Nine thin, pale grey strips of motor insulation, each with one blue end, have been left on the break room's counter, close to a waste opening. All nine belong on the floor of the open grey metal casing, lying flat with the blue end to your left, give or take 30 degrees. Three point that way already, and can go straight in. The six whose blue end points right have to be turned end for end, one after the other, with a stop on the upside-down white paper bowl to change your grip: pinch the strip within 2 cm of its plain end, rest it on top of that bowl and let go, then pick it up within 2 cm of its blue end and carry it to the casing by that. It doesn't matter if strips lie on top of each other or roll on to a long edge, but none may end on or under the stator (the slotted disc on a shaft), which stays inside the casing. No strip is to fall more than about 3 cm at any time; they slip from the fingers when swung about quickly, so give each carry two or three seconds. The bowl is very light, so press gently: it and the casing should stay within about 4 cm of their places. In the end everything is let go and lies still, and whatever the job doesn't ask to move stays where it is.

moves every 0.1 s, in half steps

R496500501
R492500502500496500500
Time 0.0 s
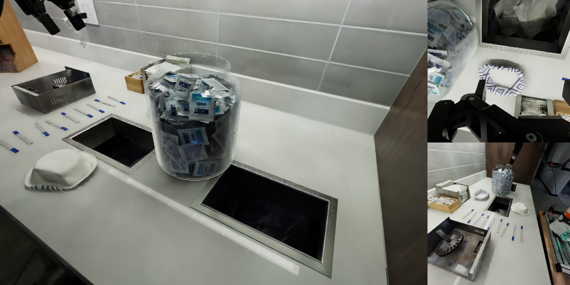C537 R425526376529594516412520543088e344452263

R472508504498486502500
R452516506497474505500
R420534509494458510460
R396548511494446511460
R377564509493436514460
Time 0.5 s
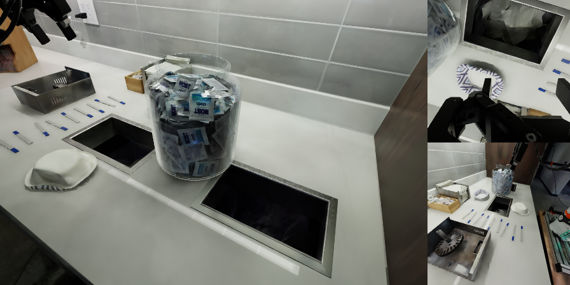C537 R414532378523596516404519523072e345452261

R369576508493432514460
R365582509490430512461
R365586511492428512470
R368588515492428510479
R368588517490428510488
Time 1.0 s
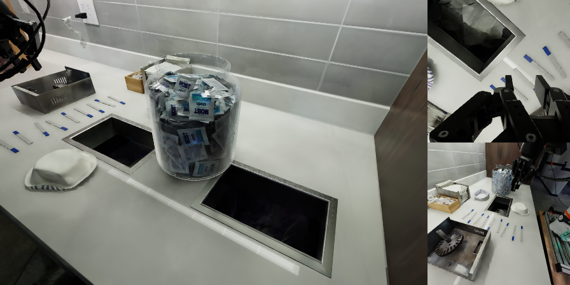C537 R388547379509599514403512478030e350452259

R371592520488428509500
R372594524487428507500
R373596528487430505500
R371596528485430505500
R375598529486432503500
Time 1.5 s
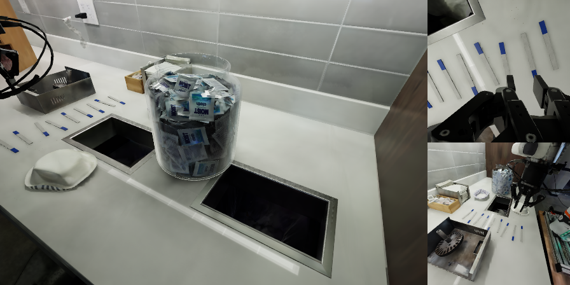C537 R364564381502600506423505436028e356450268

R379598528486436503500
R404594527488448503500
R424588527490460502500
R453570529494474501500
R471554527498484502500
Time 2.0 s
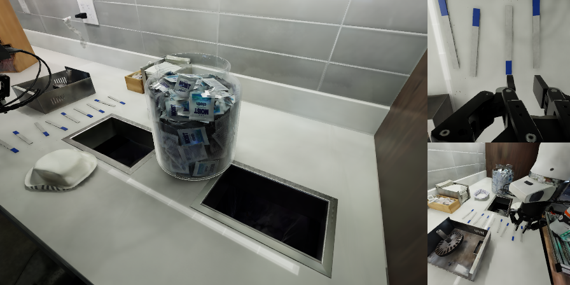C537 R348581382501600499444500417028e356449284

R485532526500492502500
R493516522
R495504522
R494500520
R494498520
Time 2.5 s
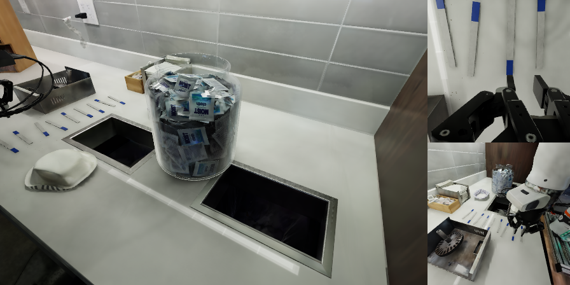C537 R348584383501600499446500416028e356449288

R494498518
R495500515
R496502509
R497502505
hold
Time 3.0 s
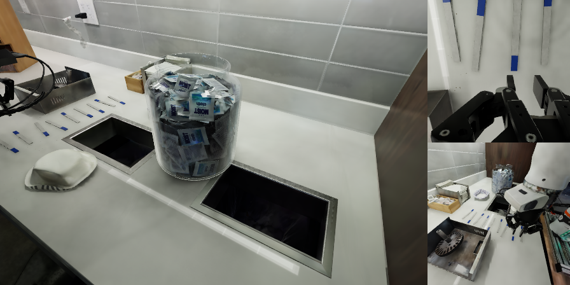C537 R347584385501600500447500416028e356449289

hold
hold
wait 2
R504504499
R508508498
R514528497
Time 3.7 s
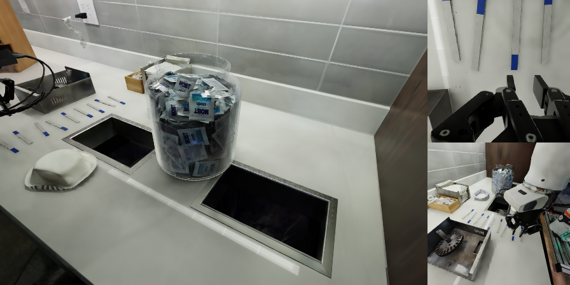C537 R347584385500600500446500416028e356449291

R518550496
R517566494
R515574493
R513562493
R511548494
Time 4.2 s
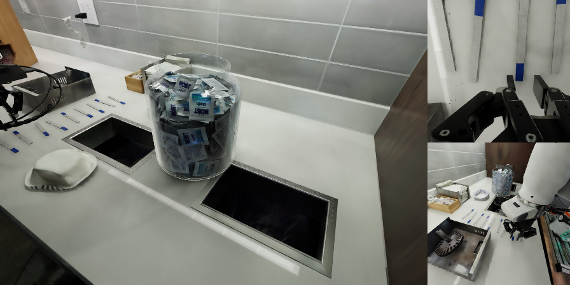C537 R348594385500600500446500416028e356450298

R511530494
R511520494
R511514495
R511512495
R511508494
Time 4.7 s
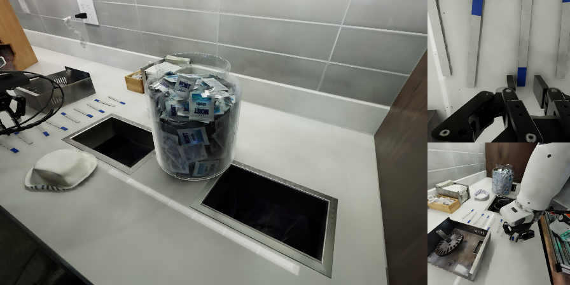C537 R347597385499600500446499416028e356451302

R513506493
R513504493
R513504493
R511504494
R511504494
R509502494
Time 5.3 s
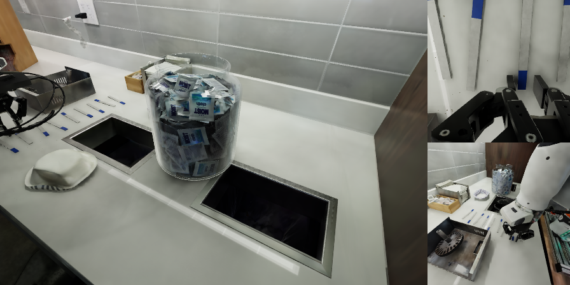C537 R348598385500600500446500416028e356451302

R507502496
R505502495
R505502495
R505502495
R505502495
R503502495
R503502495
R503502495
R503502495
R501502496
R501502496
R501502496
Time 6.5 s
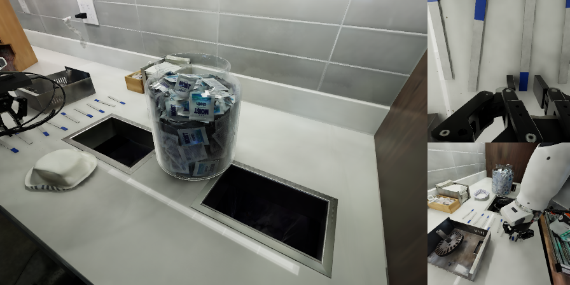C537 R349598385500600500447500415028e356451302

R501500496498502500472
R501500496498502500472
R501500496498502500475
R499496496498502500484
R497492497498502500491
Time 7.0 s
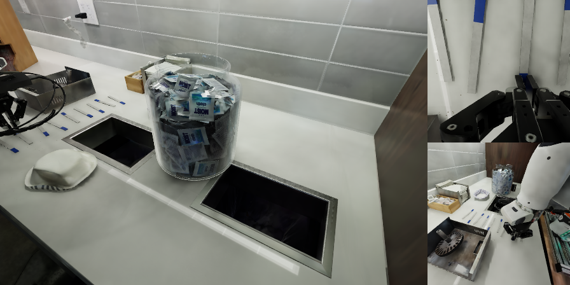C537 R349598385500600500447500416009e356451301

R497490497498502500491
R498462498498502500491
R498436498
R492392510
R487356523
R474348561498498502491
R464356588
